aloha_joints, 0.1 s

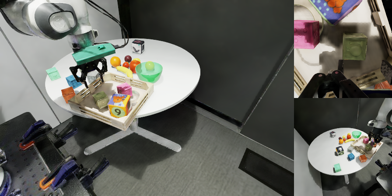R joints 2 9 9 -147 -2 157 -65, 444 94 126, 1 0 -100, -98 19 -1, 62. Camera 207 -418 487, 56 51 -66, 66 -75 -2
[0.041, 0.155, 0.158, -2.564, -0.034, 2.741, -1.143, 0.74]

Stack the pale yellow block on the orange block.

[0.033, 0.190, 0.148, -2.530, -0.046, 2.730, -1.167, 1.00]
